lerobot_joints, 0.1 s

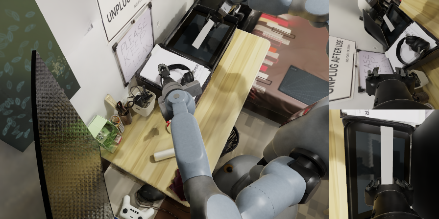R joints -135 -65 79 41 33 14 -54, 762 -273 203, 36 14 -92, 87 32 39, 39. L joints 83 31 -52 -114 -36 8 14, 589 203 383, 76 -40 -51, -53 7 -84, 61. Camera 145 566 1141, 35 -30 -89, -65 -76 -1
{"right_j1.pos": -135.3, "right_j2.pos": -64.9, "right_j3.pos": 79.3, "right_j4.pos": 40.8, "right_j5.pos": 32.9, "right_j6.pos": 13.6, "right_j7.pos": -54.4, "right_grip.pos": 37, "left_j1.pos": 82.8, "left_j2.pos": 30.8, "left_j3.pos": -51.9, "left_j4.pos": -113.8, "left_j5.pos": -36.3, "left_j6.pos": 8.3, "left_j7.pos": 14.0, "left_grip.pos": 59}

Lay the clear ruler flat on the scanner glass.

{"right_j1.pos": -137.9, "right_j2.pos": -66.0, "right_j3.pos": 79.2, "right_j4.pos": 37.8, "right_j5.pos": 32.9, "right_j6.pos": 15.1, "right_j7.pos": -53.7, "right_grip.pos": 24, "left_j1.pos": 87.1, "left_j2.pos": 38.3, "left_j3.pos": -52.8, "left_j4.pos": -105.4, "left_j5.pos": -28.6, "left_j6.pos": 1.0, "left_j7.pos": 23.2, "left_grip.pos": 60}
